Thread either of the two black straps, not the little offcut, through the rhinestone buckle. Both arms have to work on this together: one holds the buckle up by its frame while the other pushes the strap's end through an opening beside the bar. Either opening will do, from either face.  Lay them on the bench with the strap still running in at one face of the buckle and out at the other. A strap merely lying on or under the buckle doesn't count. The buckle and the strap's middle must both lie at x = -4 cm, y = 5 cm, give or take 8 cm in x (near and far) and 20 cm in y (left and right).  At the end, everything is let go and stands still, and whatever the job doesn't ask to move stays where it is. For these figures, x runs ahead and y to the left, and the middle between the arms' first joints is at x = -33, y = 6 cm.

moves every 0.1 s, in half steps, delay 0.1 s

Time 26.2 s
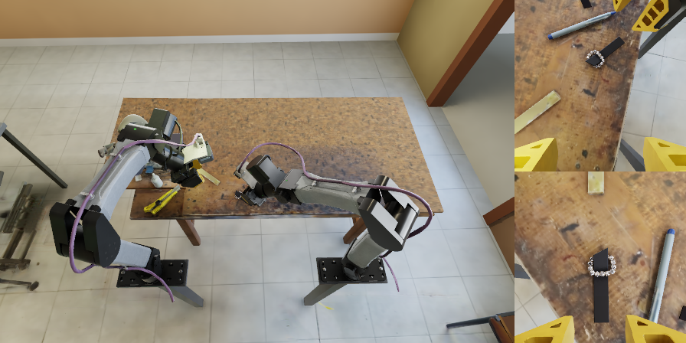C559 R498710364452581535560501580024 L463685365556583507523492403046

hold
hold
hold
hold
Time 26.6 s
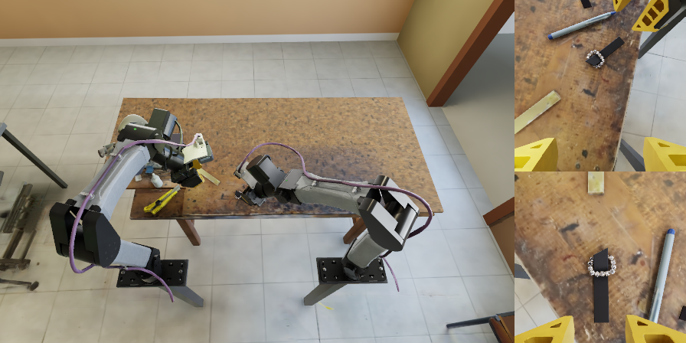C559 R498710364452581535560501580024 L463685365556583507523492403046

done
